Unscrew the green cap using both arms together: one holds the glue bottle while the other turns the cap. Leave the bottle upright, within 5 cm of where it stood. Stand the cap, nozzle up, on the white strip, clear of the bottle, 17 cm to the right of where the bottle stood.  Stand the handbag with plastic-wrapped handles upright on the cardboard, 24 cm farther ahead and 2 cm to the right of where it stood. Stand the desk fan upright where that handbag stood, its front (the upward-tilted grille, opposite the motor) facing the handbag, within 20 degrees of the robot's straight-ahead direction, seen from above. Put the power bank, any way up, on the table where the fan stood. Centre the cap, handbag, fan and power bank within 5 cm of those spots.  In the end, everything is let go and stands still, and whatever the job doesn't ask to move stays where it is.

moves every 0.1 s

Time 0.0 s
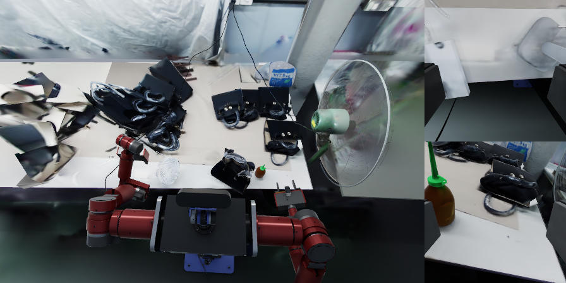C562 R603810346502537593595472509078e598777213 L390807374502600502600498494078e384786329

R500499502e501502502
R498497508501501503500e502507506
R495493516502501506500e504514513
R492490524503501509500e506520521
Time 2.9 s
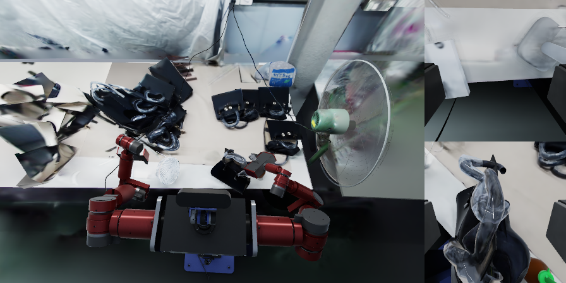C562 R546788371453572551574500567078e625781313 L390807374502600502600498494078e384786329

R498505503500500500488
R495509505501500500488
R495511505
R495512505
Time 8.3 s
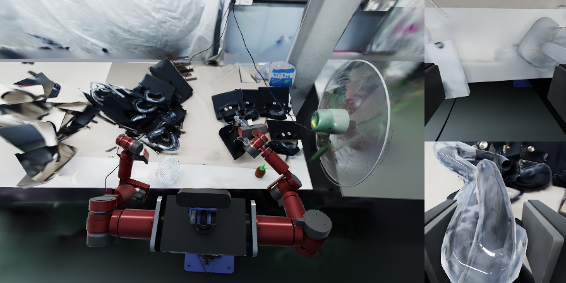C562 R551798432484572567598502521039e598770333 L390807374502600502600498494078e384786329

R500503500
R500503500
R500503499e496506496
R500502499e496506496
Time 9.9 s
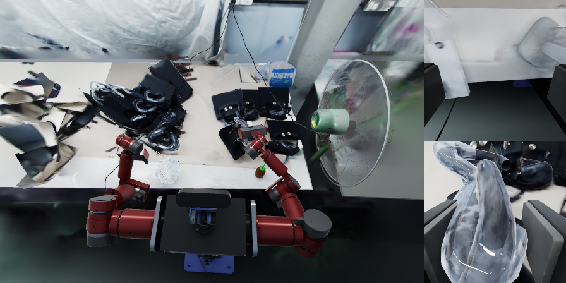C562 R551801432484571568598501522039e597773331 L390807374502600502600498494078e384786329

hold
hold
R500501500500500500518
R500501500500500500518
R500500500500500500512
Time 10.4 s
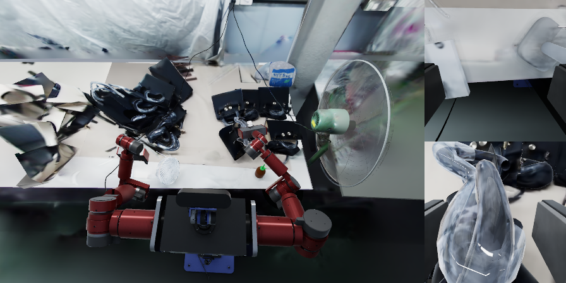C562 R551801433484571568598501522057e597773331 L390807374502600502600498494078e384786329

hold
hold
hold
R501481496500500500521
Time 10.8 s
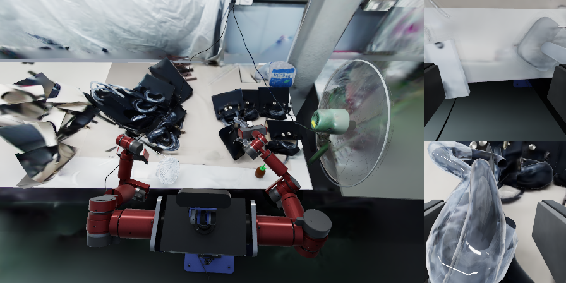C562 R551799432484572568598501522064e598773331 L390807374502600502600498494078e384786329

R502462492500500500521
R505458486505500501506
R509462479510501502500
R513473473512502503500
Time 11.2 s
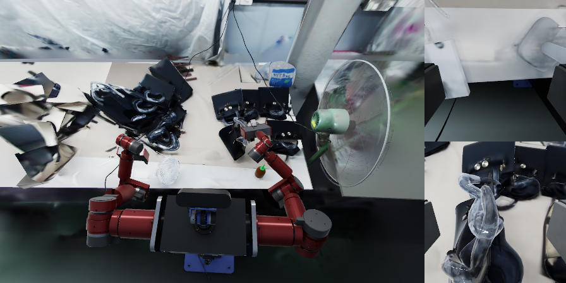C562 R553784426484566573598500521078e602773331 L390807374502600502600498494078e384786329

R514479469514502503500
R514481468514503503500e515528470
R514482468514503503500e513526469
R513482467514502503500
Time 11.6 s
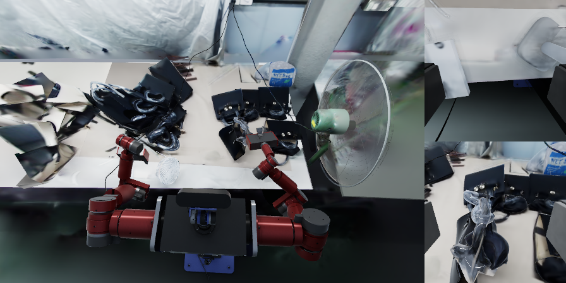C562 R558773412485547587599500517078e608785318 L390807374502600502600498494078e384786329

R514482467513502502500
R508492482507501501500
R502501496
hold
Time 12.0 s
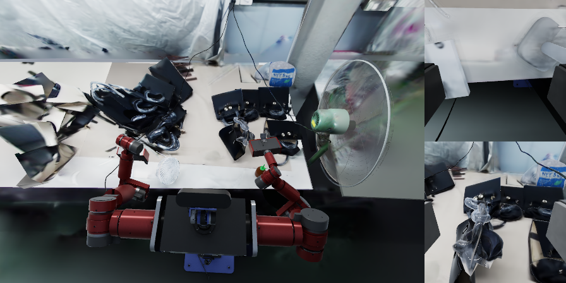C562 R562769404486535592599499515078e612790310 L390807374502600502600498494078e384786329

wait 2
R502504499499501500500e501501498
R509514497499505500500e506503492
R518526493500508499500e513506483
R524538486500510498500e518508474
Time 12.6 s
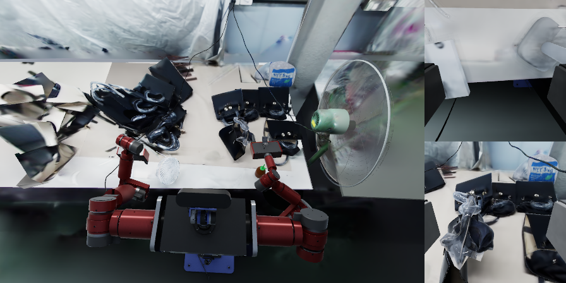C562 R566774403492535593600499508078e615791306 L390807374502600502600498494078e384786329

R526545479500511497500e521508469
R523548472501510496500e522506465
R519547466502507497500e524504462
R513545460503504498500e524501461
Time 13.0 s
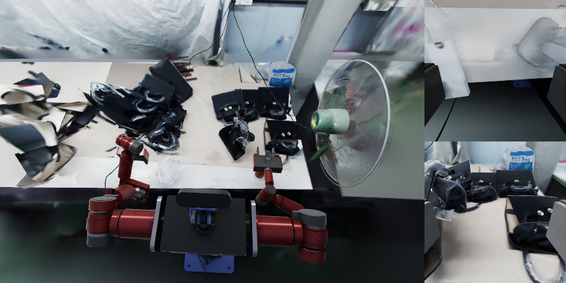C562 R576795389508531595600497492078e625793289 L390807374502600502600498494078e384786329

R508542456503501498500e523498463
R502537456502498499500e520496467
R499530460501497500500e516495473
R498522467500497500500e512495480
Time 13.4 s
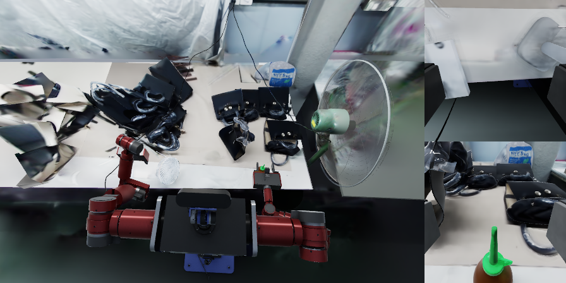C562 R576808371506527596600497494078e632792276 L390807374502600502600498494078e384786329

R499514480e507497488
R499506493e502499496
R500501498
hold
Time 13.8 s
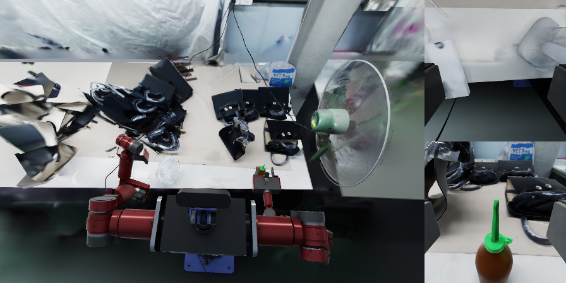C562 R575810368506528596600496495078e634791274 L390807374502600502600498494078e384786329

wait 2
R500503500500499501500e502499500
R500511499501498501500e505497499
R501522497502496501500e509494498
R502532495501494501500e512492497
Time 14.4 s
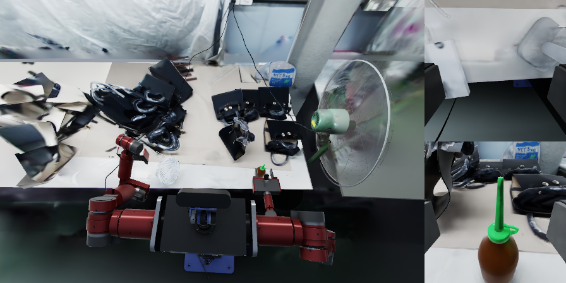C562 R575817367500526597600499500078e636789273 L390807374502600502600498494078e384786329

R505540491500493500500e513491496
R508544488498492500500e514490496
R511543486496492499500e513490496
R511535487496494498500e510492497
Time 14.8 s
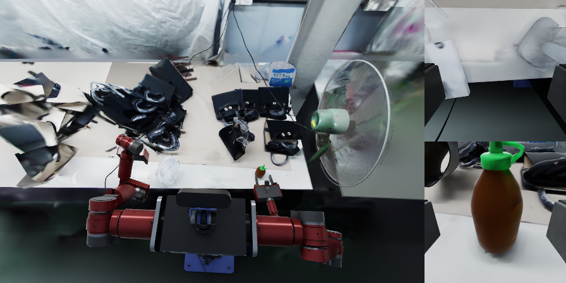C562 R577835361488529595599500512078e642785271 L390807374502600502600498494078e384786329

R508522491497497499500e506495498
R504508496e502498499
R501502499
hold
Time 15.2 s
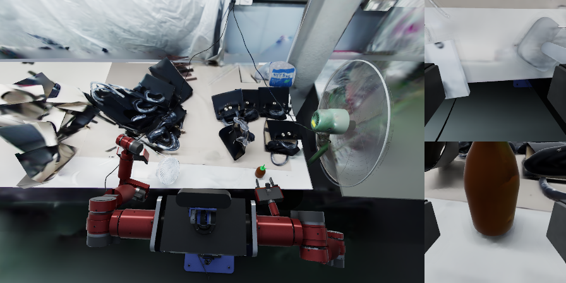C562 R579839360487531594599500514078e643784271 L390807374502600502600498494078e384786329

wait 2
R499502505
R498505511
R497505513
R497504513
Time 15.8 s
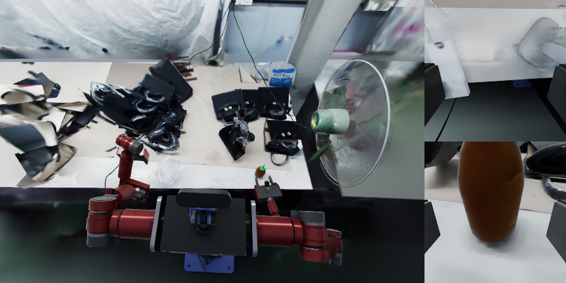C562 R578841364487531594599500514078e641786273 L390807374502600502600498494078e384786329

R497504513
R497504511
R497504511
R497505513
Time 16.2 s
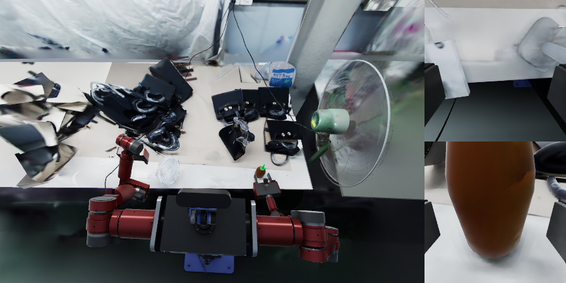C562 R577843368487531594599500514078e639787276 L390807374502600502600498494078e384786329

R497505513
R497504512
R497504512501499500500
R498504511
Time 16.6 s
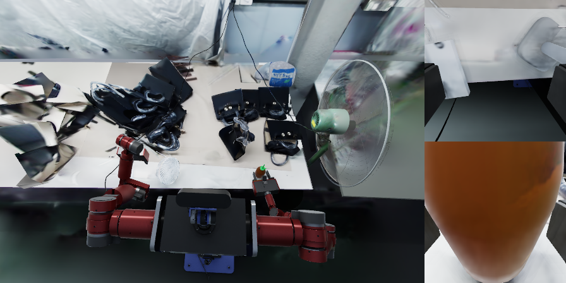C562 R576846374486531594599500515078e637788280 L390807374502600502600498494078e384786329

R499502507
R499500502500500500460
R500500500500500500460
R500500500500500500460
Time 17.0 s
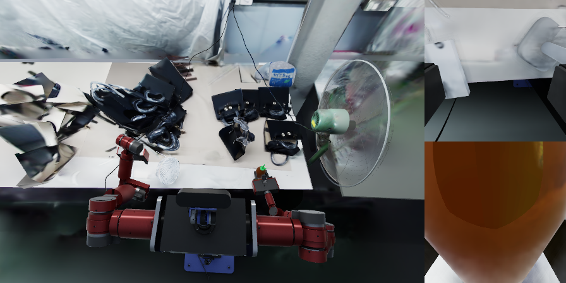C562 R576846375486531594599500515061e636789281 L390807374502600502600498494078e384786329

R500500500500500500460
R500500500500500500460
R500500500500500500460
R486485500
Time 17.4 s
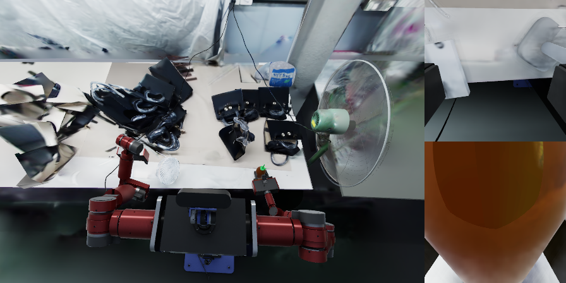C562 R576846375486531594599500515060e636789281 L390807374502600502600498494078e384786329

R471470499
R480481498
R495496499
hold
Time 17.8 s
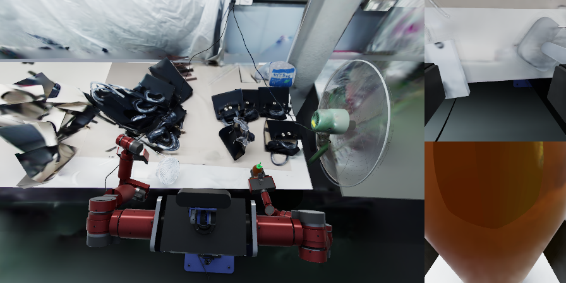C562 R569838375486531594599500515060e633790281 L390807374502600502600498494078e384786329

hold
R489501503499499500490e494503504
R460502509497495500490e479509515
R423498514496488501490e462513528
R390487515496482503490e447513539
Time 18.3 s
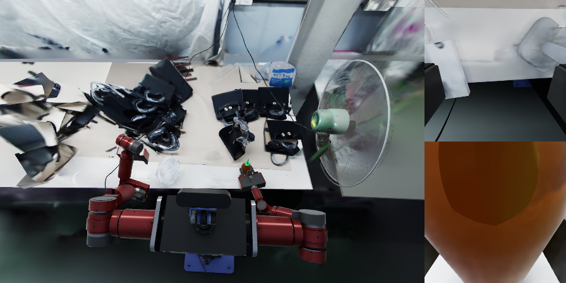C562 R545839380474536589596502527060e622793290 L390807374502600502600498494078e384786329

R367472510498477503490e434507545
R357457499501473502490e428498546
R361445486504472502490e429489542
R378442476505474502490e436483534
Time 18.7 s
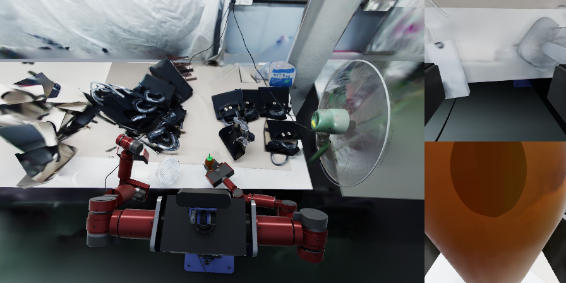C562 R487822379440535572578503563060e596793308 L390807374502600502600498494078e384786329

R407450473505479501490e449482523
R446467481505488501490e470488513
R480487493502496501490e489495505
R496498499
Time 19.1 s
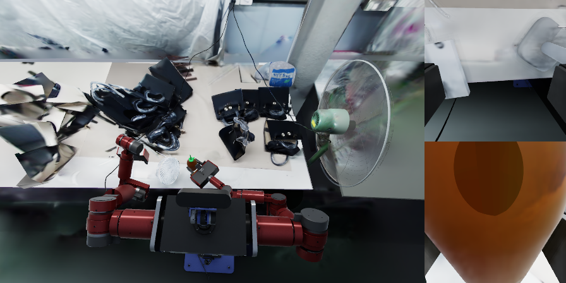C562 R467811373429531564567501574060e583788314 L390807374502600502600498494078e385786329

hold
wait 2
L507498504501504499500e502498503
L527490516502514498500e506490512
L552480527504527496500e511480524
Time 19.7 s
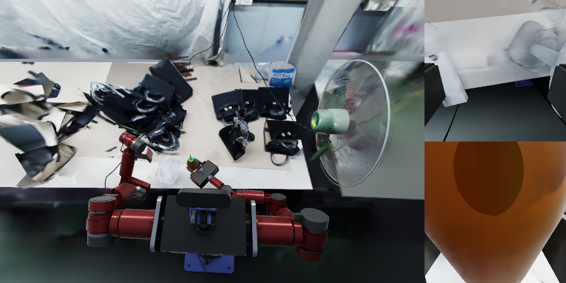C562 R467811373429531564567501574060e583788314 L399804379505600504597496477078e387782333

L573470530505538495500e516470531
L587462525505545496500e521460536
L593458514506548498500e525451536
L590458500505548501500e526445533
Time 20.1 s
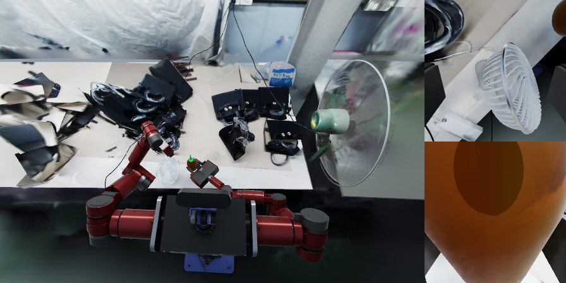C562 R467811373429531564567501574060e583788314 L438788385514599504559495419078e396765346

L580462488503546505500e527441528
L565468481502540507500e527441520
L549476478502533507500e524446513
L534483480501525508500e520454507
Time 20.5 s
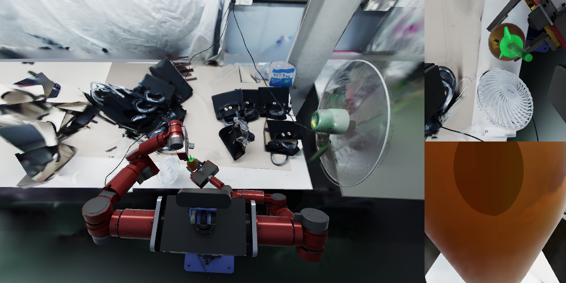C562 R467811373429531564567501574060e583788314 L464777375505600500505499400078e407742354

L521489485501517507500e516464503
L511493492501510504500e509479501
L503497498500503502500e504492500
hold
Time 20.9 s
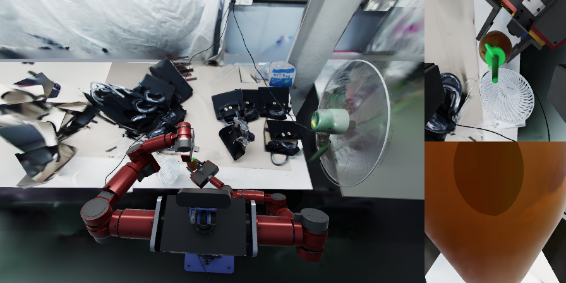C562 R467811373429531564567501574060e583788314 L468774372500600500493500400078e411733355

hold
hold
hold
L500506500500500500467
L500512500500500499467
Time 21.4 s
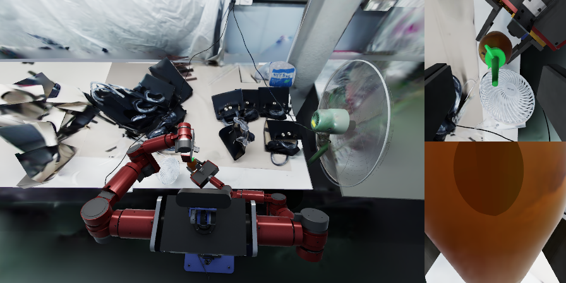C562 R467811373429531564567501574060e583788314 L468776372500600500493500400055e411735354

L500514500500500500483e505523496
L499514500e509526494
L503515497
L501513499
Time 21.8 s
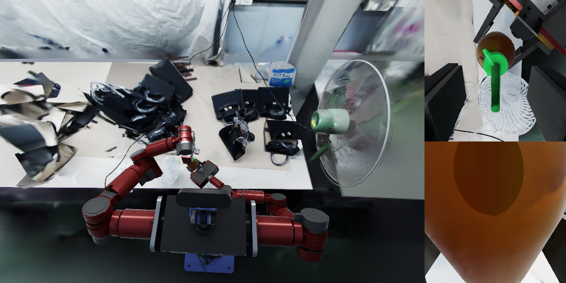C562 R467811373429531564567501574060e583788314 L468782372500600500493500400046e413743353

L499513500e505520494
L499514500e507524492
L503515498
L501514499
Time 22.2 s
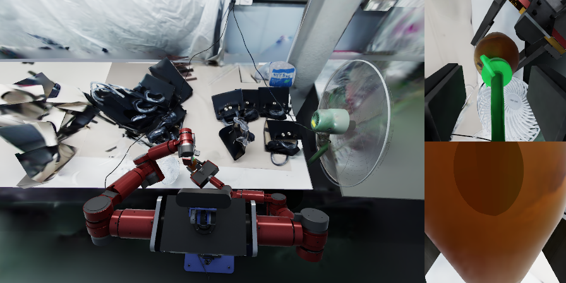C562 R467811373429531564567501574060e583788314 L468788373500600500493500400046e414750351

L499513500
L499512500e504517493
L500508500e507516492
L503503498500501499460
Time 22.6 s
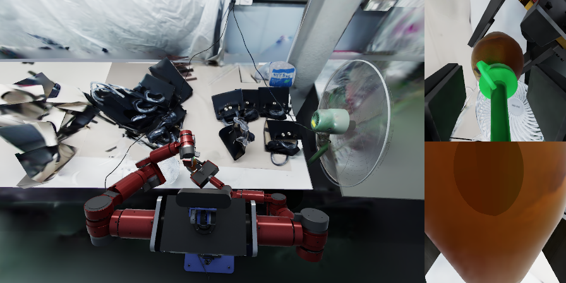C562 R467811373429531564567501574060e583788314 L468791373500600500493500400037e415754349

L500500499500501499460
L499501500500500500473
L500501500500500500476
L500500500500500500476
L500500500500500500476
L500500500500476500490
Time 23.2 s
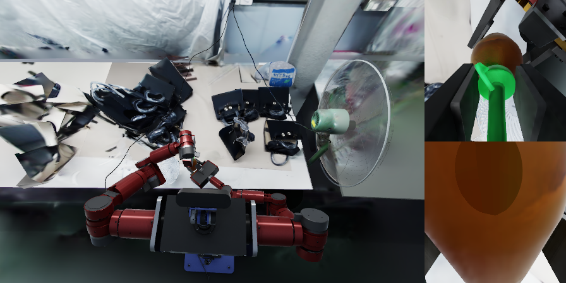C562 R467811373429531564567500574060e583788314 L468791373500600501501501400025e416755348

L500500500500452500490
L501500499499449499490
L501500499499449499490
L501501499500449500490
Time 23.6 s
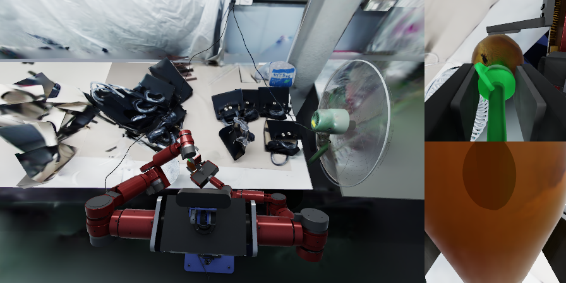C562 R467811373429531564567500574060e583788314 L467791373500600501566500425025e420759345

L502501498500449500490
L502500498499449499490
L502499498499449499490
L502499498500449499490e508502495
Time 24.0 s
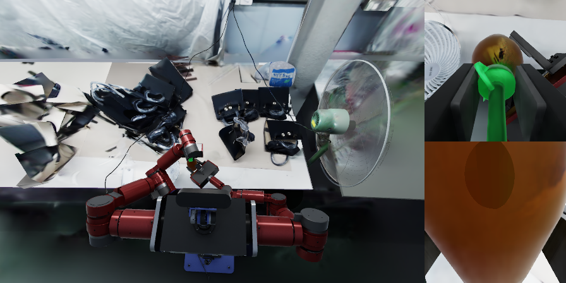C562 R467811373429531564567500574060e583788314 L467791373500600501600500509025e427762339

L503500498500449499490e505501496
L500496500500472500490
L501491499499496500490
L501479500
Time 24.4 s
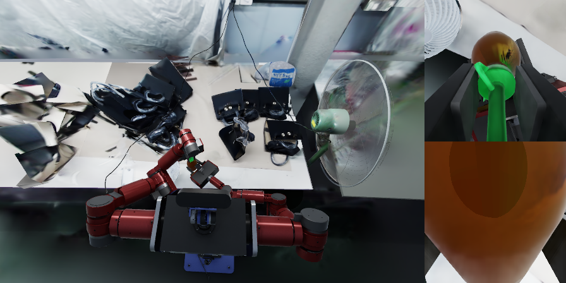C562 R467811373429531564567500574060e583788314 L468788372500600500590500543025e429761339

L501469500e496477514
L501481501e493485511
L497495504
hold
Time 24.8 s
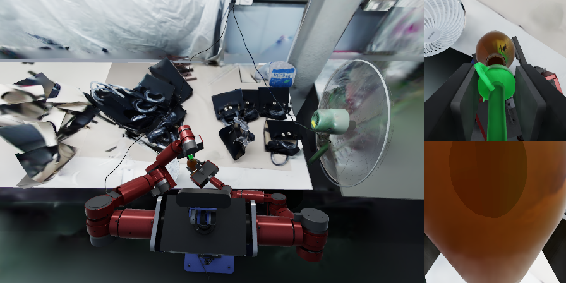C562 R467811373429531564567500574060e584788314 L468782372500600500590500543025e428755342

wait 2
R504503501500501499490e503500501
R516512504499504498490e509499504
R532523508498508497490e517498507
R549533512498513496490e524497508
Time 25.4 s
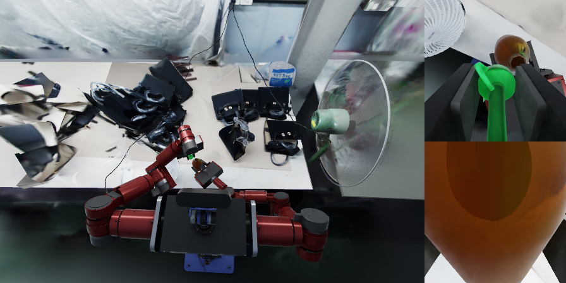C562 R477818375437535570574500567060e589787316 L468782372500600500590500543025e428755342

R564539514498516495490e530496509
R578540514498518495490e535494509
R590538513499520497490e538492509
R599534510500522498490e540490507
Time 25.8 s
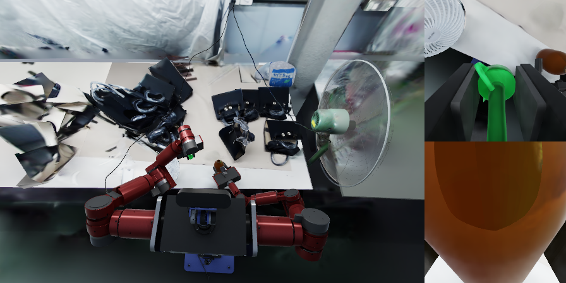C562 R513834380463539584591499541060e604784319 L468782372500600500590500543025e428755342

R604528506501522499490e540489505
R604520501502521500490e539488502
R600512498503519500490e537488500
R590506494504517500490e532489498
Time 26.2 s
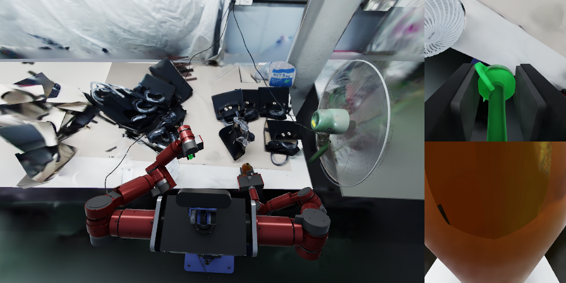C562 R557841378491535593599499510060e619780319 L468782372500600500590500543025e428755342

R575501492504515501490e526491497
R554499493503510501490e519493497
R531499496502505500490e512495498
R512499498e504498499
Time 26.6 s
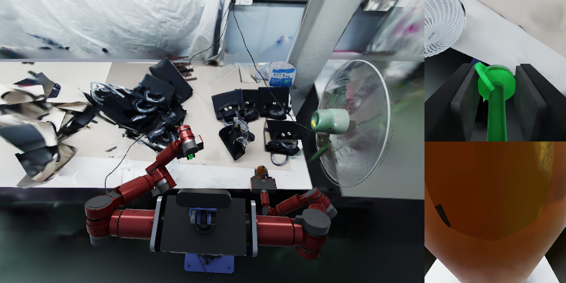C562 R576841375503531595600500497060e626777318 L468782372500600500590500543025e428755342

R502500499
hold
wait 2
R501506500
R501512500
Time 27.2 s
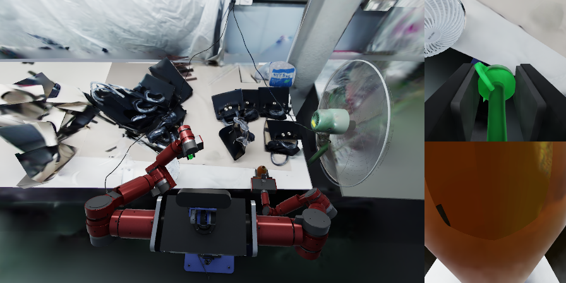C562 R577842375503531595600500497060e626778318 L468782372500600500590500543025e428755342

R500514499499501500490
R499510499
R499504500500500500519
R500501500500500500519
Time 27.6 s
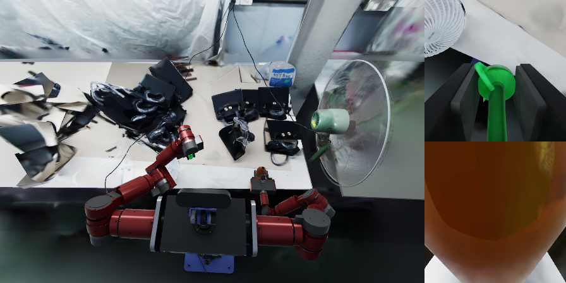C562 R577846375504531595600500496072e624779317 L468782372500600500590500543025e428755342

R500500499500500500512
hold
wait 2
R500488484
R500475467
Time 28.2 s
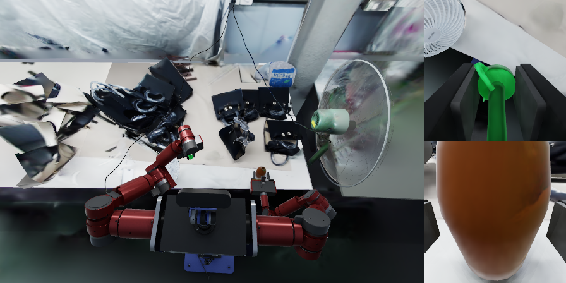C562 R577841370504531595600500496078e626779316 L468782372500600500590500543025e428755342

R498473464499499500500
R495473465499497500500
R483476479499491500500
R473480491498486499500
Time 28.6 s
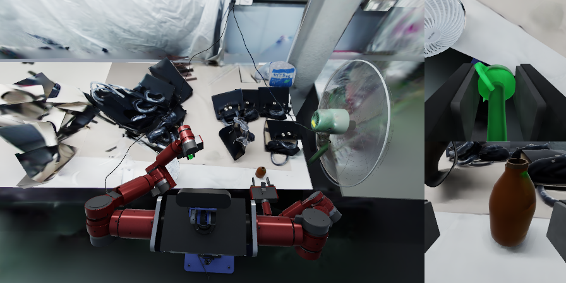C562 R570830359494532594600500507079e630778314 L468782372500600500590500543025e428755342

R485487498499492499500
R498497501e504500497
Re502502495
hold
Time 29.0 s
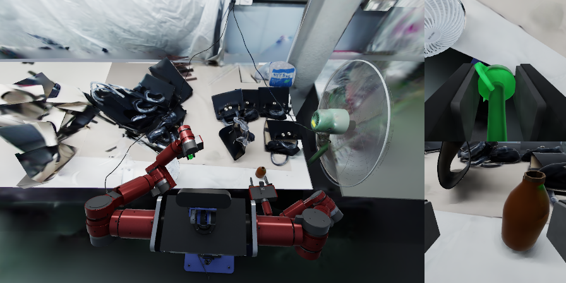C562 R568828358490533594599499511079e632777315 L468782372500600500590500543025e428756342

hold
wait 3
L503508500e500504498
L509528500499498499490e500514494
L515553499498497500490e500526488
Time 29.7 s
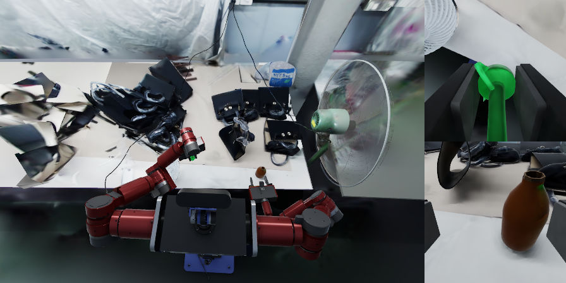C562 R568828358490533594599499511079e632777315 L471790373501600500590499544025e428760340

L518574496498497501490e500533482
L519587489498497501490e500538476
L517592481e500539471
L515589474500501501490e499537469
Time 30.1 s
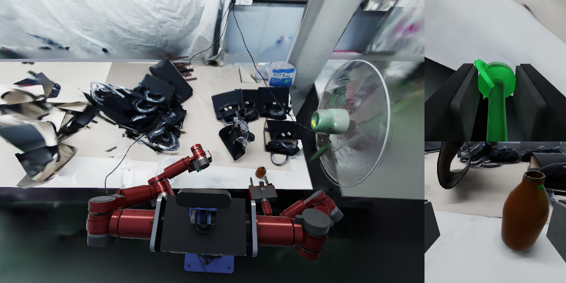C562 R568828358490533594599499511079e632777315 L479827368501600500588499547025e428774330

L512579471500504501490e499531470
L509561472499504501490e500522476
L505535480e500513485
L501512492e500506493
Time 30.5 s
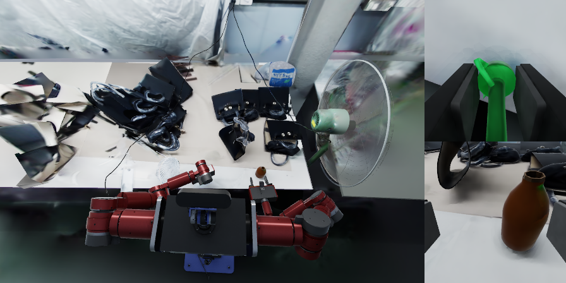C562 R568828358490533594599499511078e632777315 L483848360500600500590500543025e428783321

L500502498
hold
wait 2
L500506500
L501512500501500500490
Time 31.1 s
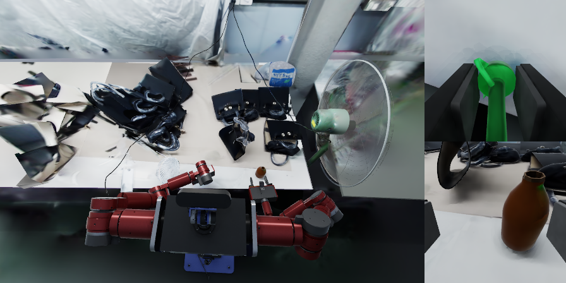C562 R568828358490533594599499511078e632777315 L483850359500600500590500543025e428783321

L500514500
L499510499
L499504499500500500520
L500501500500500500520
